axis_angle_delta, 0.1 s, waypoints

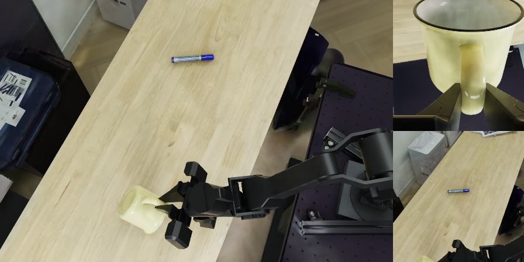R 469 187 145, 82 18 -54, -7 98 21, 13. Camera 335 333 1057, 12 -35 -93, -95 -32 0

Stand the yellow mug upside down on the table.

position: 0.5 0.6 -2.2; rotation: -0.49 -0.80 0.34 17.8; gripper: 0.0
